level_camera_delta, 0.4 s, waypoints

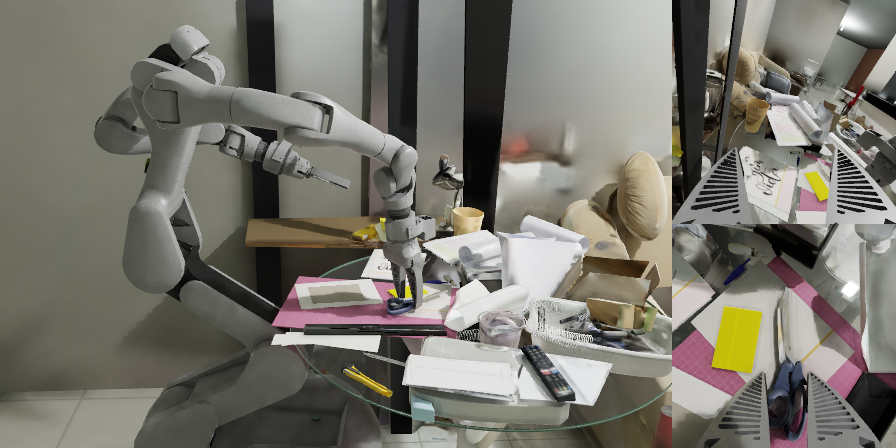R 187 832 1729, 14 99 10, 57 0 -82, 53. L 27 620 2024, 93 35 -11, 2 -34 -94, 119. Camera 865, 0 34 94, 100 0 0

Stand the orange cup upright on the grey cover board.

R500502501500501500515
